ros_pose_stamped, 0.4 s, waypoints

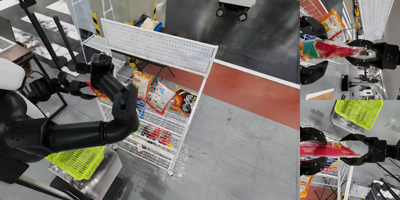R 429 -100 305, 14 35 -93, 89 37 27, 35. L 420 -50 255, 40 -90 -17, -91 -38 -14, 63. Camera -28 -662 1043, 54 29 -79, 47 -88 0
right_pose: {position: {x: 0.4294, y: -0.0998, z: 0.3046}, orientation: {x: -0.528, y: -0.827, z: -0.189, w: 0.037}}
right_gripper: {position: 0.0347}
left_pose: {position: {x: 0.4196, y: -0.0499, z: 0.2545}, orientation: {x: 0.611, y: -0.463, z: 0.563, w: 0.309}}
left_gripper: {position: 0.0633}

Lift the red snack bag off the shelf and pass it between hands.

right_pose: {position: {x: 0.4295, y: -0.0999, z: 0.3047}, orientation: {x: -0.528, y: -0.827, z: -0.190, w: 0.036}}
right_gripper: {position: 0.0000}
left_pose: {position: {x: 0.4235, y: -0.0595, z: 0.2535}, orientation: {x: 0.611, y: -0.461, z: 0.565, w: 0.309}}
left_gripper: {position: 0.0585}
